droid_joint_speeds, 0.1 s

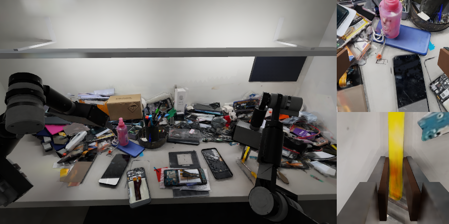R joints 156 -108 -60 -73 -44 126 11, 651 -352 12, 0 0 -100, -60 -80 0, 10. L joints -151 -82 141 -122 -34 119 -57, 629 251 206, 59 -17 -79, -28 -96 0, 74. Torso joints 474. Base. Camera 127 1 557, 86 -1 -50, -1 -100 0

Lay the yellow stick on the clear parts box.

[0.00, 0.00, -0.01, 0.00, -0.02, 0.02, 0.00, 1.00, 0.00, 0.00, 0.00, 0.00, 0.00, 0.00, 0.00, 0.00, 0.000, 0.000, 0.000, 0.00]
